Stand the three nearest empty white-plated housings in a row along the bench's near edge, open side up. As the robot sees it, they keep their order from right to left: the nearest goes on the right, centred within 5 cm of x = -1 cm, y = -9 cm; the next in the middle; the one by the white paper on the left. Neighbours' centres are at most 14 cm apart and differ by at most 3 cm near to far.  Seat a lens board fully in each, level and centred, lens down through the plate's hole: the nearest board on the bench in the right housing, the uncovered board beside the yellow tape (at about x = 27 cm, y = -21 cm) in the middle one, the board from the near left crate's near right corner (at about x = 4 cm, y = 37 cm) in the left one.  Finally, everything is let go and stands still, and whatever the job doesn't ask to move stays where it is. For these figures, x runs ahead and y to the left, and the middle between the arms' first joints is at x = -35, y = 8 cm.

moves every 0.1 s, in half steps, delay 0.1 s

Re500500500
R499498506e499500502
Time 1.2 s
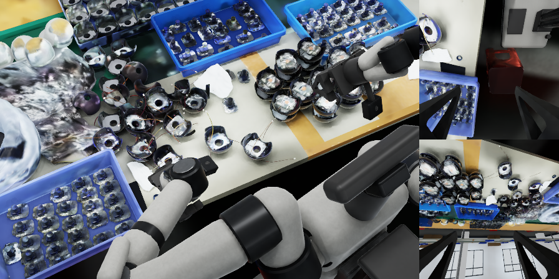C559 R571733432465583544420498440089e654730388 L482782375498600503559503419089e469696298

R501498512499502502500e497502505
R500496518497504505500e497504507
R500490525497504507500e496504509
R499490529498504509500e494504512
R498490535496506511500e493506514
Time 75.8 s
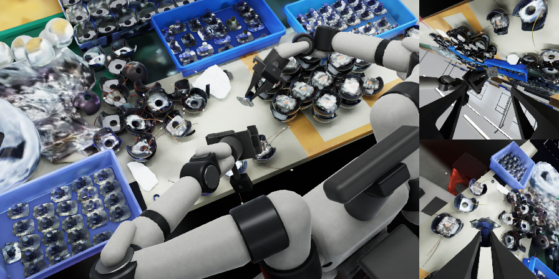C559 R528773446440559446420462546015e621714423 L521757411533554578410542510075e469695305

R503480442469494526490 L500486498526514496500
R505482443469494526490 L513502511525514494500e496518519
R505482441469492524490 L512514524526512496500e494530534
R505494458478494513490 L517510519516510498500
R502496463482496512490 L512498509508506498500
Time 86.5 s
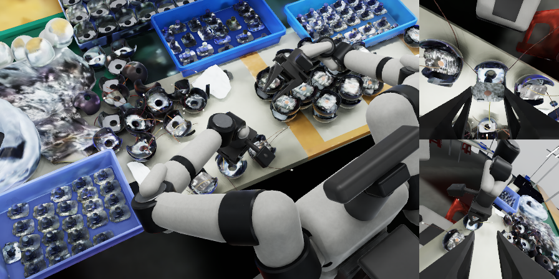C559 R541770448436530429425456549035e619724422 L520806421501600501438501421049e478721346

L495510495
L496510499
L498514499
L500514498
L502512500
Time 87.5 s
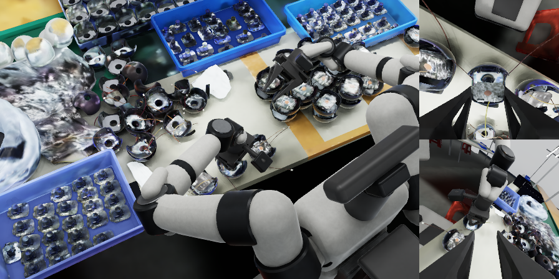C559 R541770448436530429425456549035e619724422 L519812420500600501439501421049e478724346

L501512498
L502512500
L502512500
L502508500
L502504500
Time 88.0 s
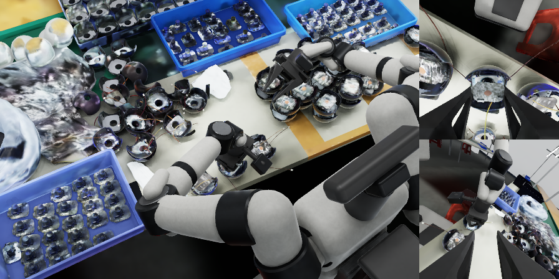C559 R541770448436530429425456549035e619724422 L519814420500600501439501421049e479725347

hold
hold
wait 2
L500500500500502500520
L500500500500502500520
L500500500500500500515
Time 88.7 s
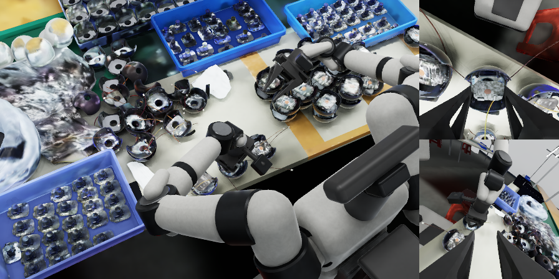C559 R541770448436530429425456549035e619724422 L519815420500600501439501421059e479726347

hold
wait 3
L500492500
L500486500
L500458498
L498430500
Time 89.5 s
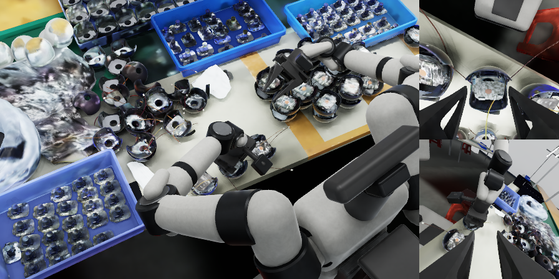C559 R541770448436530429425456549035e619724422 L520813420501600501438501421067e479724347

L492404500
L488390503
L488408503
L490436502
L491472496
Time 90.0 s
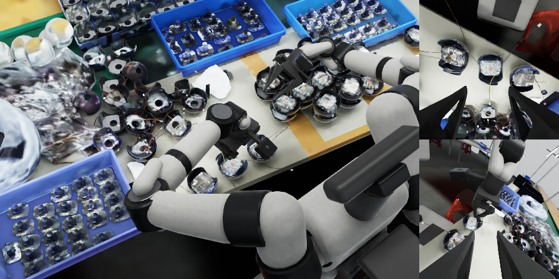C559 R541770448436530429425456549035e619724422 L520792421501600502438502422067e475714344

L495488495
L495494497
L497494497
L497494497
L495494497
L496496501
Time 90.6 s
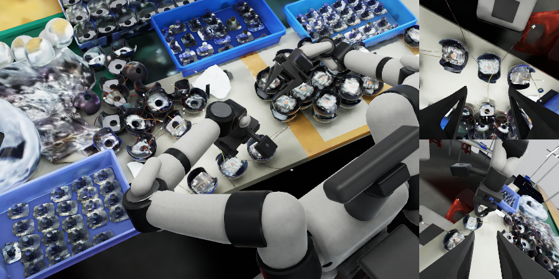C559 R541770448436530429425456549035e619724422 L520791420500600501438501422067e475713344

hold
hold
hold
hold
hold
